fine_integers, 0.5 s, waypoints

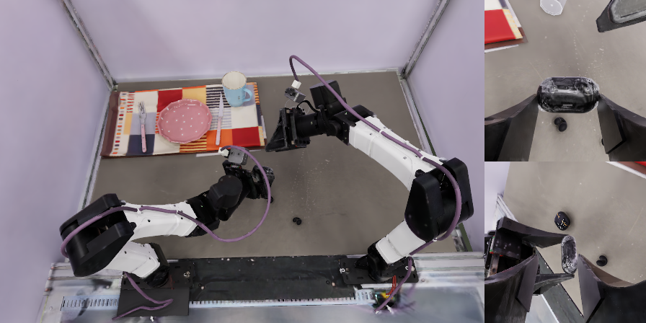R 297 -32 200, 20 81 -56, 40 -58 -70, 47. L 247 8 130, 81 -52 -27, -40 -83 38, 67. Camera -179 29 951, 50 3 -87, -1 -100 -5
29703,-3171,20039,-21682,-3492,-4609,4671,24726,785,13032,21262,-1722,14315,6739

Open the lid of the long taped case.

29367,-2567,17797,-22085,-3208,-4191,4756,24745,-29,15286,20268,-1689,14531,2664
